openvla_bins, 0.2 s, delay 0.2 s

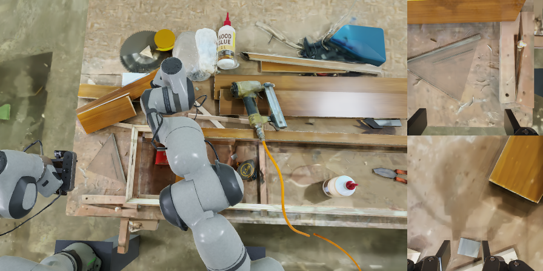R -97 -149 1357, 0 22 98, -36 -91 20, 40. L -462 138 1119, 18 20 96, -3 98 -20, 88. Camera 1323, 0 -21 -98

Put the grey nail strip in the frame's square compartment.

128 128 130 128 128 128 117 128 128 128 128 128 128 254
